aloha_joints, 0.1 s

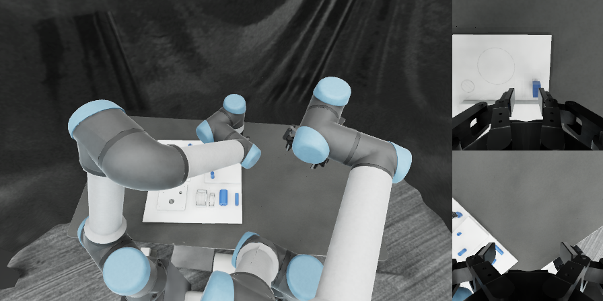R joints -204 -117 116 -90 -89 17, 332 -250 311, 1 1 -100, -66 -75 -1, 85. L joints -223 -66 106 -130 -90 -44, 511 -37 61, 0 0 -100, 3 -100 0, 32. Camera -114 -31 1032, 54 2 -84, 4 -100 0
[-3.885, -1.151, 1.853, -2.269, -1.572, -0.773, 0.38, -3.566, -2.037, 2.028, -1.567, -1.560, 0.300, 1.00]

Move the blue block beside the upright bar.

[-3.907, -1.135, 1.827, -2.262, -1.569, -0.793, 0.38, -3.566, -2.037, 2.028, -1.567, -1.560, 0.300, 1.00]
